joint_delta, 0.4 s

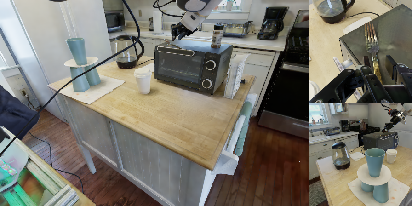R joints -38 49 18 -61 39 108 88, 779 -195 254, 40 65 -64, 81 -58 -7, 31. Camera 11 -564 405, 70 47 -53, 54 -84 -3

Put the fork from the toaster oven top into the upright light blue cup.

R508502493504505499496501
